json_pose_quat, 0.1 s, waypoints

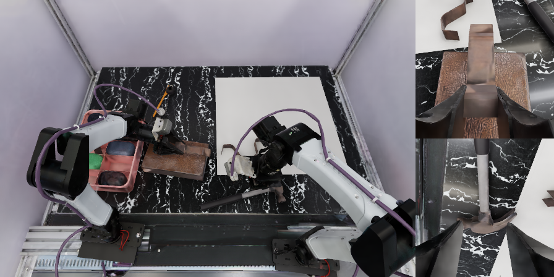R 182 -150 136, -10 32 -94, 95 32 1, 48. L 282 116 109, -4 -96 -29, -100 4 -1, 29. Camera -107 -28 852, 50 7 -86, 11 -99 -1
{"right": {"position": [0.182, -0.150, 0.136], "rotation": [0.137, -0.572, -0.802, -0.104], "gripper": 0.048}, "left": {"position": [0.282, 0.116, 0.109], "rotation": [0.428, 0.555, -0.582, 0.413], "gripper": 0.029}}

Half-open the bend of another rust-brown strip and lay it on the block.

{"right": {"position": [0.181, -0.151, 0.134], "rotation": [0.138, -0.576, -0.799, -0.104]}, "left": {"position": [0.282, 0.117, 0.108], "rotation": [0.430, 0.555, -0.582, 0.410], "gripper": 0.000}}
